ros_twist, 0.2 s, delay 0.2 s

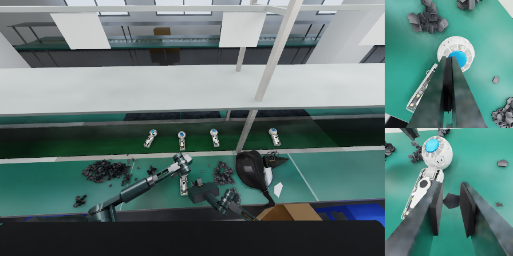R 415 -15 74, 63 39 -67, 33 -92 -23, 17. L 490 71 95, 23 2 -97, 63 -77 13, 0. Base. Camera 106 -1 894, 69 0 -72, 0 -100 0

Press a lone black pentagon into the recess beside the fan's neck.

right_twist: {linear: {x: 0.016, y: 0.026, z: 0.001}, angular: {x: 0.17, y: -0.42, z: 0.17}}
right_gripper: {position: 0.012}
left_twist: {linear: {x: 0.015, y: 0.002, z: -0.021}, angular: {x: 0.02, y: -0.01, z: -0.02}}
left_gripper: {position: 0.000}
cmd_vel: {linear: {x: 0.000, y: 0.000}, angular: {z: 0.00}}
